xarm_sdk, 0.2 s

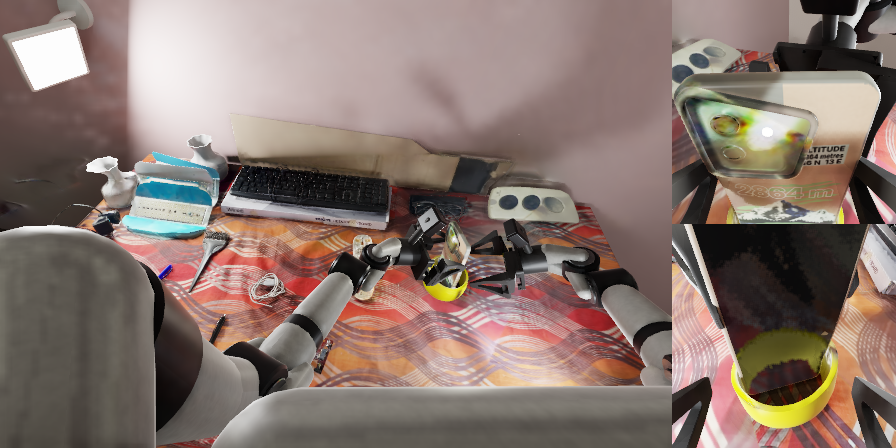R 498 -244 81, 15 90 -42, 99 -17 -1, 89. L 509 -192 115, 15 -96 -22, -99 -15 0, 79. Base. Camera 66 58 667, 69 0 -72, 0 -100 0
right.set_servo_cartesian([497.9, -243.9, 80.7, -179.2, -65.3, 79.5])
right.set_gripper_position(844)
left.set_servo_cartesian([509.3, -191.9, 115.3, 178.8, -77.3, -80.0])
left.set_gripper_position(747)
base.move(0.0, 0.0, 0.0)

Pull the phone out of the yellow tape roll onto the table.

right.set_gripper_position(842)
left.set_servo_cartesian([507.7, -192.4, 116.5, 179.4, -77.8, -88.7])
left.set_gripper_position(620)
